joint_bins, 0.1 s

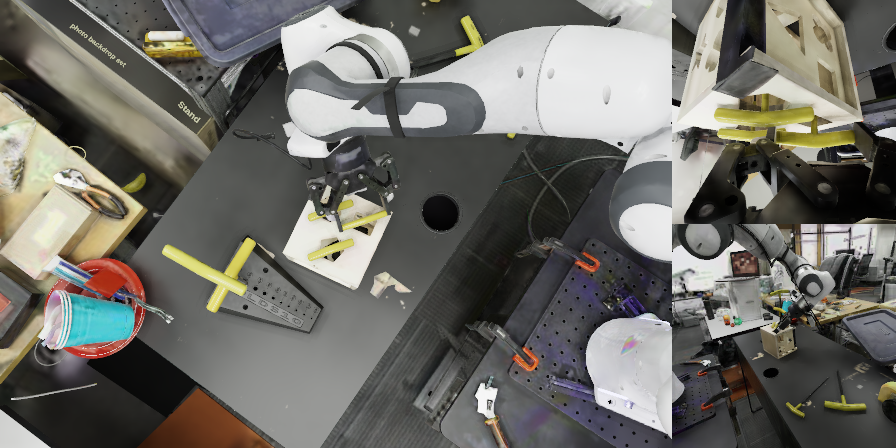R joints -29 45 30 -89 7 90 -145, 517 69 151, -61 45 -66, -60 -80 0, 79. Camera 476 209 1111, 8 -11 -99, -83 -56 0

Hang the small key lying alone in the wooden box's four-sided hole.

128 128 128 128 128 128 128 126
